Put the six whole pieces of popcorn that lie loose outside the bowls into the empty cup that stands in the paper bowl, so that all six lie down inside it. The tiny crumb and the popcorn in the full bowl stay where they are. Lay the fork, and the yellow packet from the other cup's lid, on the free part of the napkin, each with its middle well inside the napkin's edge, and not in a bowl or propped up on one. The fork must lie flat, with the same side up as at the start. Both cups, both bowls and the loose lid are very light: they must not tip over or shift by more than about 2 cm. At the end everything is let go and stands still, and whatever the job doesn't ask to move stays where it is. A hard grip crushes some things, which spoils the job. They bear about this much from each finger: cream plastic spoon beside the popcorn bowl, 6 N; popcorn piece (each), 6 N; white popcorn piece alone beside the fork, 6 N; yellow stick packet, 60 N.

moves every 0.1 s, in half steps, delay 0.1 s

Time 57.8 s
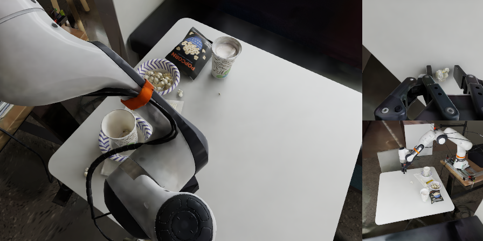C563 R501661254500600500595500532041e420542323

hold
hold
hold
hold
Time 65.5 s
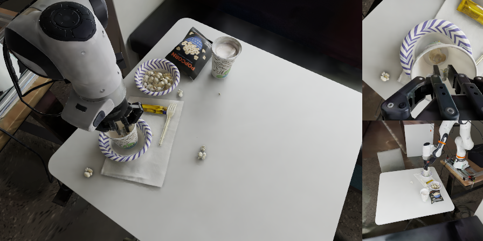C563 R462641315500600500594500534020e389493353

R497498497
hold
hold
hold
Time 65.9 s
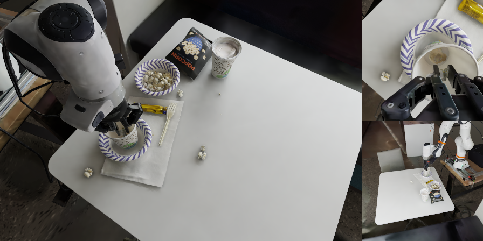C563 R462641315501600500594499534020e389493352

hold
R500498500499500501507
R500498500499500501507
R500498500500500500505
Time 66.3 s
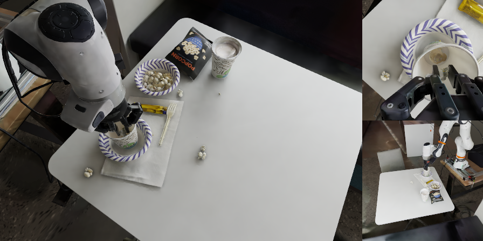C563 R462641315501600500594500535024e389493352

hold
hold
hold
hold
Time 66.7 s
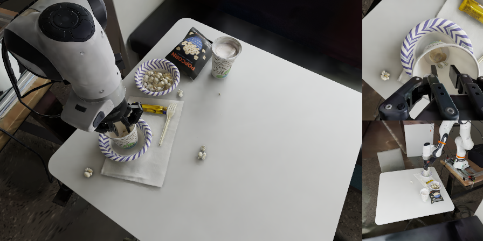C563 R462641314500600500594500535027e389493353

R500472500
R500446500
R489418489
R473396476
R452416454
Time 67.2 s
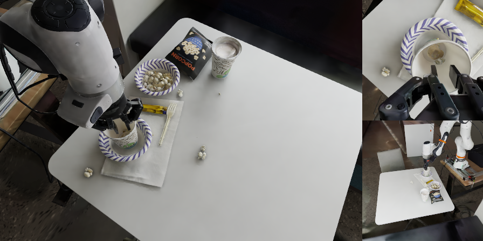C563 R462635314501600499594499535027e385492353

R437444439
R428476436
R424508437
R427526440503498506500
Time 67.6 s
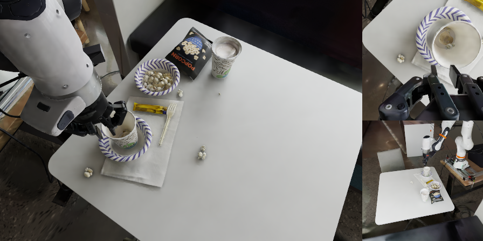C563 R455626305502600499594498533027e376488354

R438532446
R449550449500496503513
R461566452500496500513
R468576456500496500510
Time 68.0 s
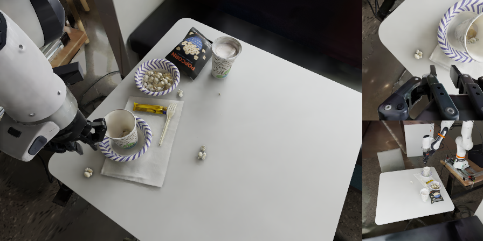C563 R445630297500600500594500533034e375489351

R480564469
R486558472
R490550473
R492544474
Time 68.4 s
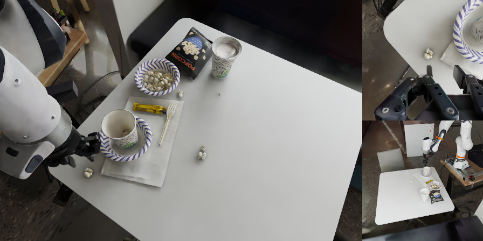C563 R440639292500600500594500534040e380491348

R492540474
R494536477
R499528482
R501524484
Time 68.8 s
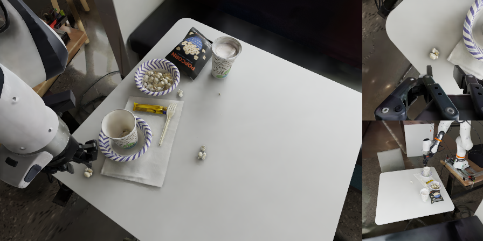C563 R438643290500600500594500534040e383492346

R504524484
R503524483
R503526483
R504524484
